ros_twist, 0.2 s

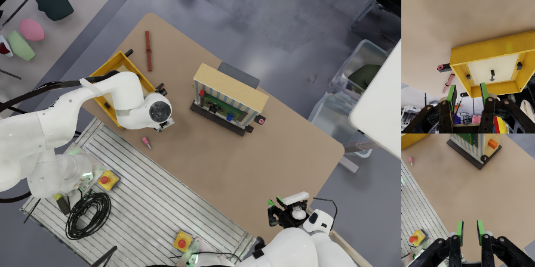R 424 -386 307, 20 48 -86, 81 -58 -14, 23. L 476 254 158, 14 45 -88, -95 32 1, 42. Camera 361 -111 1267, 11 8 -99, 59 -81 0

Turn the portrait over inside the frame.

right_twist: {linear: {x: 0.000, y: 0.000, z: 0.000}, angular: {x: 0.00, y: 0.00, z: 0.00}}
right_gripper: {position: 0.023}
left_twist: {linear: {x: 0.008, y: 0.105, z: -0.024}, angular: {x: -0.26, y: 0.14, z: 0.07}}
left_gripper: {position: 0.042}
